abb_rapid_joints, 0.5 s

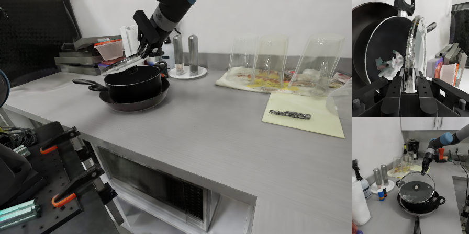R joints -218 -75 108 -94 -47 -220, 534 -26 216, 13 76 -63, 11 62 78, 15. Camera 0 -468 350, 72 44 -54, 47 -88 -9
MoveAbsJ [-217.5,-74.5,108.1,-94.1,-46.5,-219.7], vmax, fine, tool0;
g_MoveTo 15.1;

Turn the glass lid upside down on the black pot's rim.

MoveAbsJ [-221.0,-68.5,107.2,-88.4,-43.2,-229.1], vmax, fine, tool0;
g_MoveTo 0.0;
